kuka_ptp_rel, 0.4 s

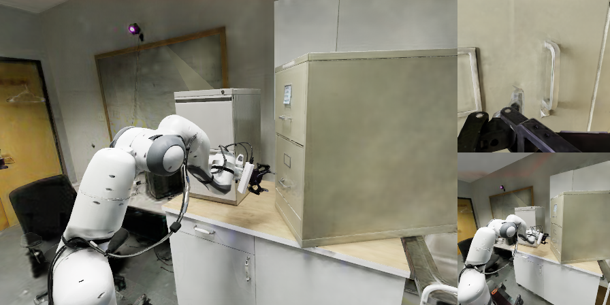R joints -20 24 19 -102 -101 130 27, 770 -171 230, 59 -73 -36, -23 27 -93, 88. Camera -173 -551 640, 81 54 -24, 54 -84 -5

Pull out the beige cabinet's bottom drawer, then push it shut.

PTP_REL {A1 -0.47, A2 0.10, A3 0.61, A4 0.06, A5 -0.13, A6 -0.23, A7 -0.09}
